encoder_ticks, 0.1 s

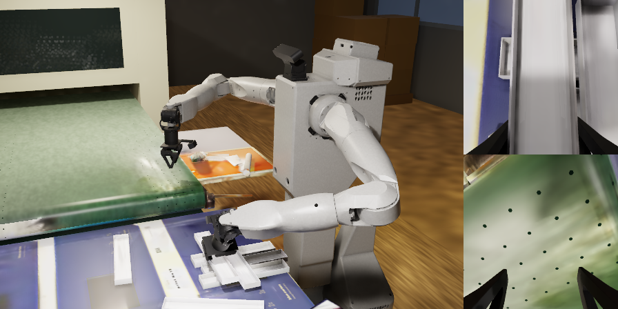R joints -86 -63 92 110 4 14 86, 525 -251 193, 0 0 -100, 48 88 0, 62. L joints 38 73 -55 -102 25 15 63, 500 308 70, 2 -57 -82, -100 -4 1, 55. Torso joints -450. Base. Camera 884 1662 936, -29 -89 -34, -95 31 0
1064,1335,3090,3302,2098,2205,3025,62,2480,2883,1419,890,2331,2217,2762,55,-450,0,0,2048

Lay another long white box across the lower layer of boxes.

1064,1336,3090,3302,2098,2205,3025,61,2474,2879,1414,898,2327,2210,2757,51,-450,0,0,2048
